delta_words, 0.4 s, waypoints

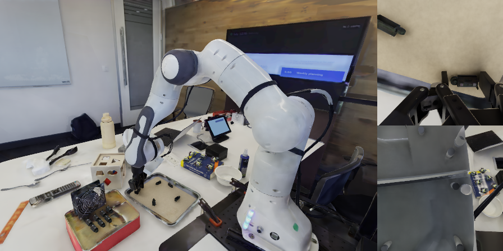R -217 647 770, 0 100 -1, -31 -1 -95, 45. Camera 664, 2 35 94, 100 -6 0

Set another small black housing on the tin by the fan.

R right 1 up 2 near 1 tipaway 0 open 1
